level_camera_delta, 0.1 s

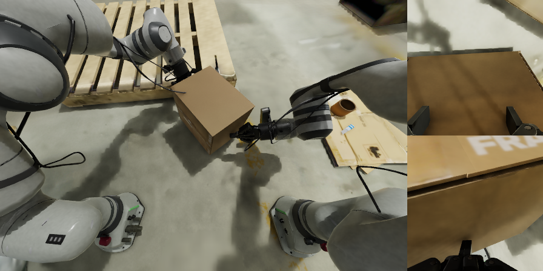R 128 551 246, -95 31 1, 30 92 -25, 0. L -67 551 494, 37 86 -34, 79 -10 60, 88. Camera 701, -1 91 41, 100 1 0

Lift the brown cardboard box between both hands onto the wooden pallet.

R499458512502499503501 L507462487491498499500
